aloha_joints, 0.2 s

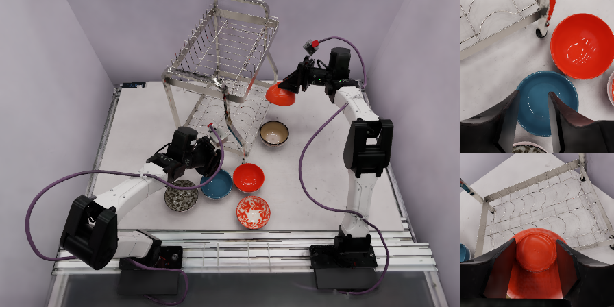R joints 0 128 109 -2 -63 2, 561 -148 228, 41 90 -17, 83 -44 -34, 48. L joints -29 75 45 -13 19 12, 284 98 132, 46 -62 -63, -77 -64 6, 36. Camera -177 25 969, 51 2 -86, 0 -100 -3
[-0.498, 1.310, 0.792, -0.219, 0.325, 0.212, 0.42, 0.003, 2.230, 1.901, -0.030, -1.104, 0.036, 0.56]

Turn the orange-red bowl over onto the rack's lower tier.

[-0.406, 1.414, 0.872, -0.416, 0.394, 0.216, 0.43, 0.044, 2.284, 1.907, 0.153, -1.077, -0.038, 0.39]
